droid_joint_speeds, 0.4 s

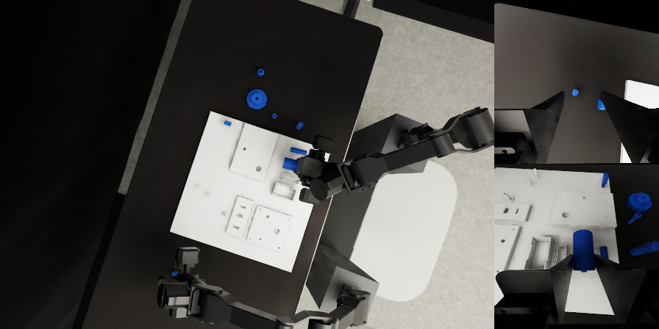R joints 45 89 43 -13 22 31, 292 -51 54, 61 7 -79, 13 -99 1, 29. L joints 13 120 88 -26 0 -3, 504 369 61, 51 12 -85, 28 -96 3, 57. Camera 414 40 1196, 2 -4 -100, -93 -38 0

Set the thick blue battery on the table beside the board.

[0.00, 0.01, 0.02, -0.01, 0.00, -0.01, 0.75, 0.00, 0.00, 0.00, 0.00, 0.00, 0.00, 0.34]
